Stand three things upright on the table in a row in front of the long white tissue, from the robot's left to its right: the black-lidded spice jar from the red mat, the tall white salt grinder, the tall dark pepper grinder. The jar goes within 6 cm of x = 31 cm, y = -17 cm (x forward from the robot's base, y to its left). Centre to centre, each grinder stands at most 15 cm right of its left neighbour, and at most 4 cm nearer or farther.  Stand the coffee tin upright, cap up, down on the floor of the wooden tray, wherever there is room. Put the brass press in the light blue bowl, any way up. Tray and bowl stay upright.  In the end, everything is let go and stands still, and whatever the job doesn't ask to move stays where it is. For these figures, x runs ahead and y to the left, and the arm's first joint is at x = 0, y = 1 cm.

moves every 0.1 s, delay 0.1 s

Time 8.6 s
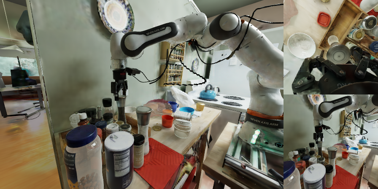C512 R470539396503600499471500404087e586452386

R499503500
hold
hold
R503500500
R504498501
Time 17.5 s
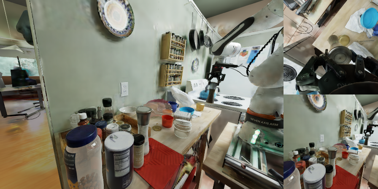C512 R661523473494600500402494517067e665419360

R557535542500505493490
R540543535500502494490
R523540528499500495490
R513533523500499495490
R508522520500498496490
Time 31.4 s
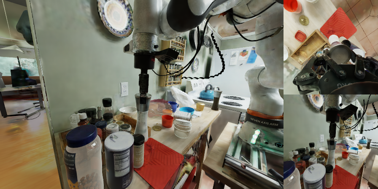C512 R501526347498600501501501400065e615425370

R504492500
R503492500
R502492500
R501494500
R501497500
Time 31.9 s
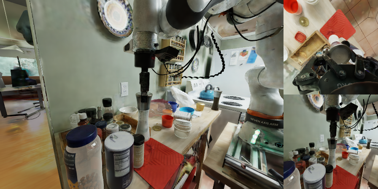C512 R502525347500600500501500400065e615425370

hold
hold
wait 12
R504497502500501500490
R509495503
R526488510500505500490
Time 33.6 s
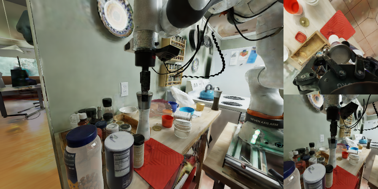C512 R503524347500600500501500400065e617424370

R543482516500507500490
R563476528501511500490
R578473537502514501490
R587475546502517501490
R592478552502519501490
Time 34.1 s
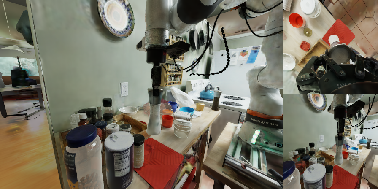C512 R516520353501600498490498400065e630420368

R592484556502521502490
R590488557502522502490
R587492557502523502490
R585495557501524502490
R583496556501526502490
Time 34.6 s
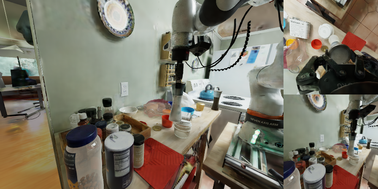C512 R543516371502600499468500405065e657417361

R581496555501528502490
R580495553501529502490
R579495552501530502490
R578495553502530502490
R577496555503530502490
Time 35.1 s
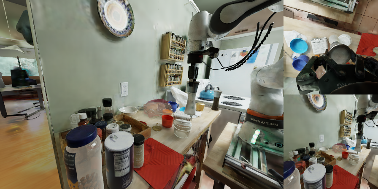C512 R574516394502600497437499422065e680425349

R577497557504529501490
R577498558503529501490
R576500558503529500490
R575501558503529500490
R573502558502528499490
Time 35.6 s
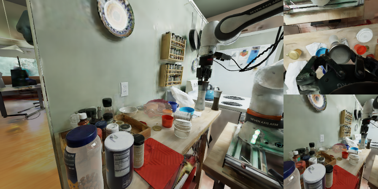C512 R601516416499600498414498448065e688434335

R572503558502527499490
R571504560502526499490
R570506562502524499490
R568508566502522498490
R567509569501521498490
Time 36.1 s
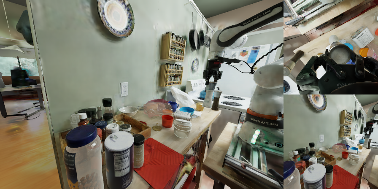C512 R628519435498600499402498480065e681434329

R567509572500519497490
R569510574500517497490
R565516571499514496490
R560523566499512496490
R546536553499507496490
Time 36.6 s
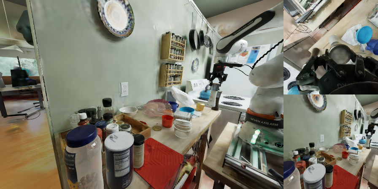C512 R651523456496600501400496504065e671425341

R535546540499503495490
R521543527500501495490
R512536517500499496490
R506525512501499497490
R503517509
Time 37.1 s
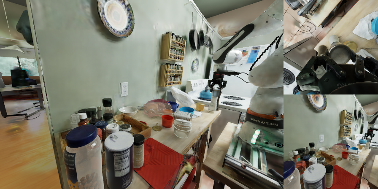C512 R661538466499600499400499509065e665418360

R501509507
R500504506
R500501506502499500522
R500500506502499500522
R500500505501499500522
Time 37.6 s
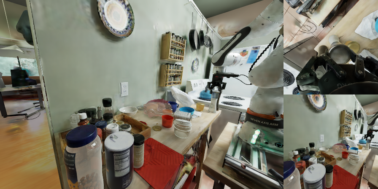C512 R661541467500600499400500509065e664418363

R501500502500499500515
R501501500500499499506
R502502499
R502502498
R501502498
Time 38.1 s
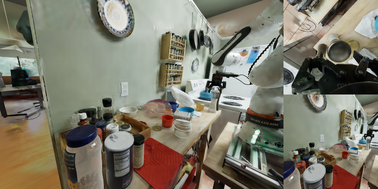C512 R661540469499600501400499508087e665418363

R501502498
R501502498
R500502498
R500502498
hold
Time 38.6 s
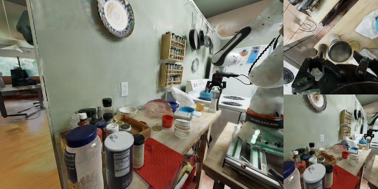C512 R661541468500600500400500508087e665418363

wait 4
R500493501
R500486500
R500468500
R499450499
R491446491499499500500
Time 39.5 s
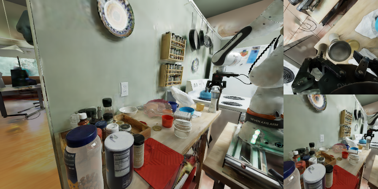C512 R661538469500600501400500508087e665418361

R483449483499498500500
R466468466499493500500
R453484454498489500500
R440497441498484500500
R432503434499481500500
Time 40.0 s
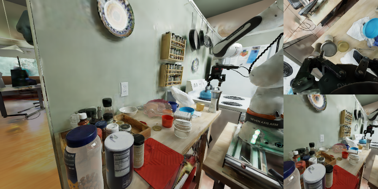C512 R652526462500600501400500500087e669421350

R428505430499478500500
R427505428499476501500
R427504428499474502500
R428504428499472502500
R429504429498470502500
